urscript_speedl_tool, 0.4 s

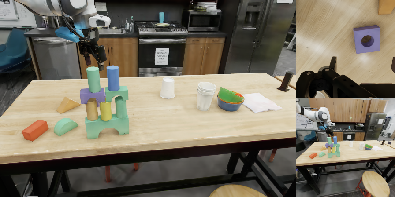R -213 297 767, 7 100 7, -74 0 67, 87. Camera 487, 1 50 87, 100 -3 0

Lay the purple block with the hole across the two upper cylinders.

speedl(in_tool([-0.014, 0.039, 0.133, -0.01, 0.09, -0.19]), a=5)
rq_move(1)
